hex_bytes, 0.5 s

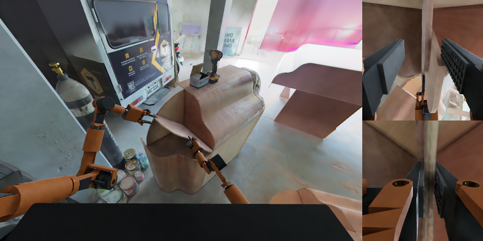R 63 705 569, -20 40 89, 56 -70 44, 8. L -190 553 608, 55 70 45, 55 -71 43, 41. Base. Camera 737, 1 68 74, 100 -1 0

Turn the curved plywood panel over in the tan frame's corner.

81F8607678197A57F6FFF89F7CB7998227E57F06F9800800800
